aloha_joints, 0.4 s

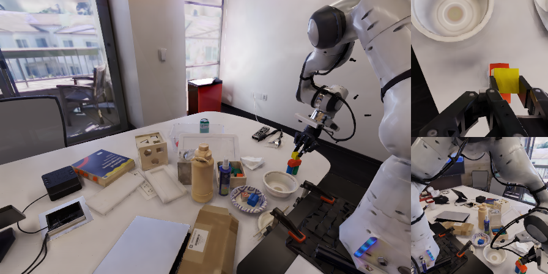R joints -21 45 -33 -114 56 122 17, 356 -370 128, 15 41 -90, 93 -38 -1, 29. Camera 50 533 655, 65 -60 -47, -67 -74 2
[-0.371, 0.778, -0.584, -1.994, 0.985, 2.137, 0.303, 0.33]

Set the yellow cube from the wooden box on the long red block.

[-0.389, 0.807, -0.568, -1.969, 0.989, 2.135, 0.275, 0.07]
